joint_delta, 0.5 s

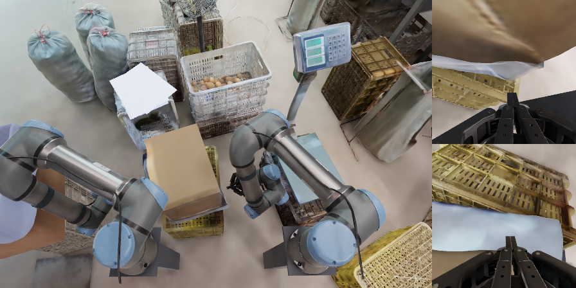R joints -55 -185 -112 54 122 108, 354 -48 402, 1 65 -76, -91 -31 -28, 1. L joints -27 -169 -122 -26 82 127, 218 364 402, -20 -71 -67, -81 -27 53, 1. Camera -81 3 1733, 47 1 -88, -1 -100 -2

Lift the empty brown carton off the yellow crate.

R503494508500499503499 L497491507503497498500
